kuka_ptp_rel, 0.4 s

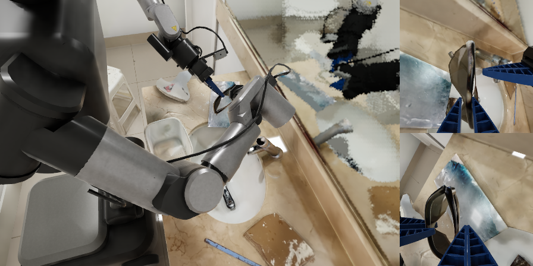R joints -51 -30 32 -80 107 -69 94, 449 23 138, 12 65 -75, 56 -67 -49, 0. L joints -56 72 -86 -117 -30 16 -69, 404 84 133, 57 -63 -53, -9 -69 72, 13. Camera 179 -461 740, 15 54 -83, 97 -25 1

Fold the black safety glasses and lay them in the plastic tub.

R: PTP_REL {A1 -0.03, A2 -0.01, A3 0.01, A4 0.08, A5 -0.03, A6 -0.08, A7 -0.14}
L: PTP_REL {A1 -4.23, A2 0.75, A3 -3.33, A4 -2.37, A5 6.36, A6 2.38, A7 0.18}
L: GRIP(0.0)
